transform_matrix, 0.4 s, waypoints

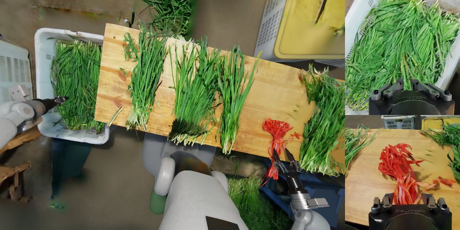R 211 -405 34, 70 26 -66, 27 -96 -9, 61. L 129 695 -53, 10 11 -99, 58 -81 -4, 16. Camera 345 174 723, -18 -4 -98, 29 -96 -1
right matrix: 0.657 0.273 0.702 0.211 0.119 -0.958 0.261 -0.405 0.744 -0.088 -0.662 0.034; gripper: 0.061
left matrix: 0.810 0.579 0.095 0.129 0.569 -0.814 0.112 0.695 0.142 -0.037 -0.989 -0.053; gripper: 0.016

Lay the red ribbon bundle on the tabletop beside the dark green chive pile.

right matrix: 0.658 0.275 0.701 0.216 0.121 -0.958 0.262 -0.403 0.743 -0.087 -0.664 0.003; gripper: 0.060
left matrix: 0.873 0.460 0.162 0.186 0.450 -0.888 0.095 0.644 0.187 -0.010 -0.982 0.074; gripper: 0.017
